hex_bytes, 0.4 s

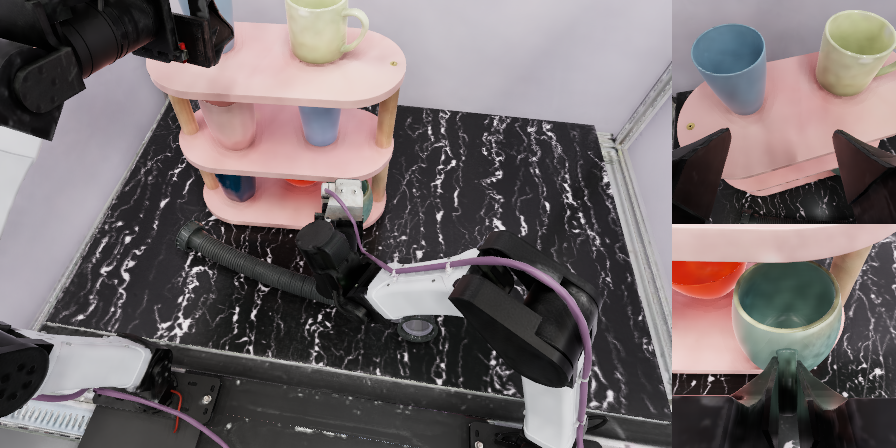R 15 665 461, 10 22 97, 100 -3 -9, 13. L -174 293 496, 36 20 91, 93 -1 -36, 87. Camera 767, 0 83 56, 100 0 0

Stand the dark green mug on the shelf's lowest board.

8057FC80080080880AFFF800800800800800800000
